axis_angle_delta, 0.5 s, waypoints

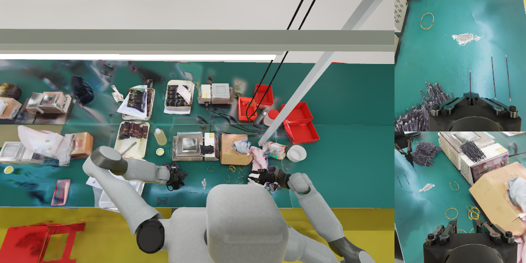R 308 -258 170, 29 58 -76, 89 -46 -1, 32. L 273 146 22, 1 -42 -91, -100 -3 0, 1. Camera 29 58 1330, 44 0 -90, 1 -100 0

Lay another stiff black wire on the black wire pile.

right position: -0.1 0.0 -0.1; gripper: 3.2
left position: 1.0 0.5 3.0; rotation: -0.66 -0.71 -0.25 0.7; gripper: 0.0
